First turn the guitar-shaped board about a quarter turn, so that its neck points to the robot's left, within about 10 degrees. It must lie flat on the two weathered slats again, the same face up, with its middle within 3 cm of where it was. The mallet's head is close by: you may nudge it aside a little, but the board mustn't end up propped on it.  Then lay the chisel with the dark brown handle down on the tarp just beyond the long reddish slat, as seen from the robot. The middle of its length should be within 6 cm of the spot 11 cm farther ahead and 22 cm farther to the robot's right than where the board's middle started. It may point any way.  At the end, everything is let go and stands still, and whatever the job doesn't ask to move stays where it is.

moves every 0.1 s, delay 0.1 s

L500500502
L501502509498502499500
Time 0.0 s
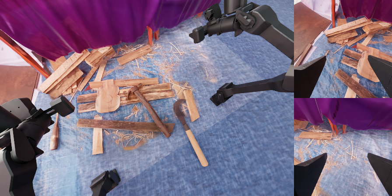C569 R566602386459566564583497556086 L405601281459564565585500553087

L501503518497503498500
L501504527496505497500
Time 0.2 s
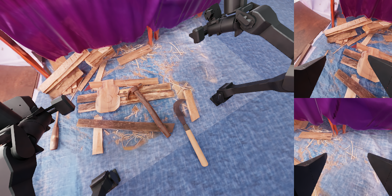C569 R566602386459566564583497556086 L405601283460565565585500553087

L502508536494506497500
L503513543493507496500
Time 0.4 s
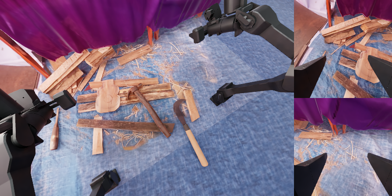C569 R566602386459566564583497556086 L406602290464568563587500549087

L507517549492508496500
L511523553491508496500
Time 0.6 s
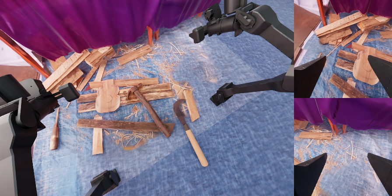C569 R566602386459566564583497556086 L406606299469573561589500545087

L514529555491509496500
L518535556491509496500
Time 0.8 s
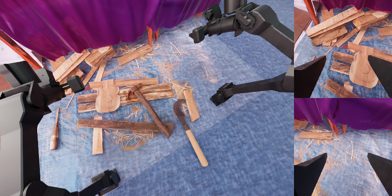C569 R566602386459566564583497556086 L409611310475577558592500539087

L522540554490509496500
L527544551490509497500
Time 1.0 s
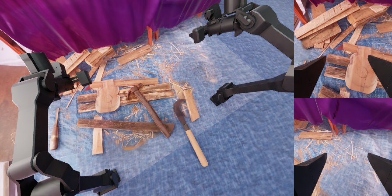C569 R566602386459566564583497556086 L413619321481582554594500533087

L527546545490509497500
L528547540491508498500
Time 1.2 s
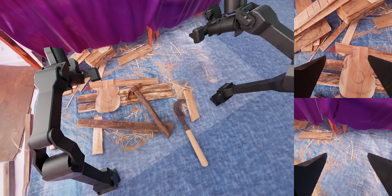C569 R566602386459566564583497556086 L418628330486586549596501527087

L528545533492508498500
L527541527493507498500
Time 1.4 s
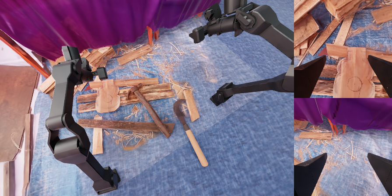C569 R566602386459566564583497556086 L424638338490589544598501522087

L524534520494506499500
L517526514496504499500
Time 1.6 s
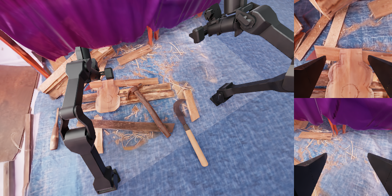C569 R566602386459566564583497556086 L429646342492591540598501517087

L510516507498502499500
L505506503
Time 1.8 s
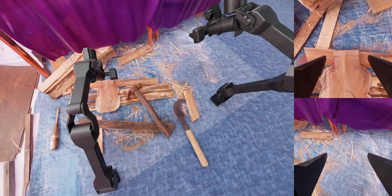C569 R566602386459566564583497556086 L432651345494592538599501515087

hold
hold
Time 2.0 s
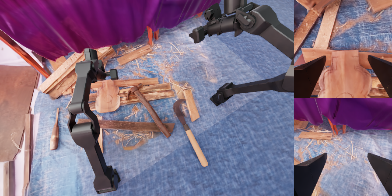C569 R566602386459566564583497556086 L433652345494592538599500515087

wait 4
L499506500
L499511501
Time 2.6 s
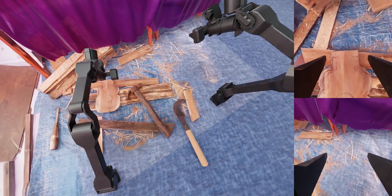C569 R566602386459566564583497556086 L433652345494592538599500514087

L498515501
L498513501
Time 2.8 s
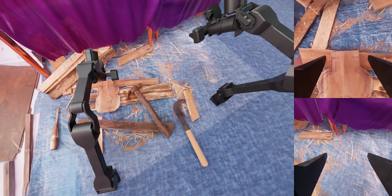C569 R566602386459566564583497556086 L433655345494592538599500514087

L498508501
L500507500
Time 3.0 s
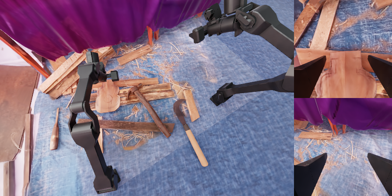C569 R566602386459566564583497556086 L432657345494592538599500515087

L500508500
L500510500
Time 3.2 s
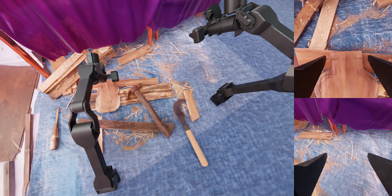C569 R566602386459566564583497556086 L432659345494592538599500515087

L499507500
L500507500
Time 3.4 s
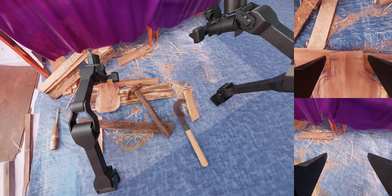C569 R566602386459566564583497556086 L432660345494592538599500515087

L500507500
L500508499
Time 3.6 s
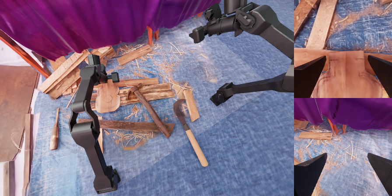C569 R566602386459566564583497556086 L432661345494592538599500515087

L500505499
L500503500
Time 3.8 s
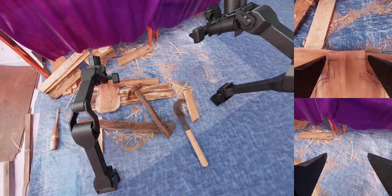C569 R566602386459566564583497556086 L432663345494592538599500515087

L500504500
L500503500500500500460
